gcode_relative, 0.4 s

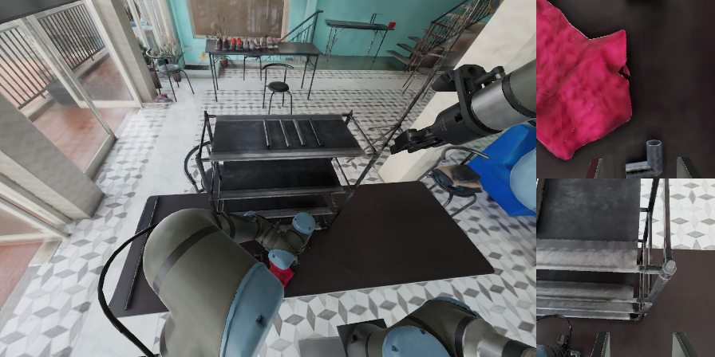R 400 -403 659, 48 1 -88, 3 -100 0, 45. L 358 -197 63, 0 1 -100, 99 -10 0, 53. Camera 75 1 952, 64 -12 -76, -12 -99 6

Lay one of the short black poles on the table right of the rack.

T1 G91 G1 X0.0 Y0.0 Z0.0 A0.0 B0.0 C0.0 S45.7
T2 G91 G1 X-9.8 Y108.5 Z18.4 A3.3 B-0.7 C-34.0 S52.8
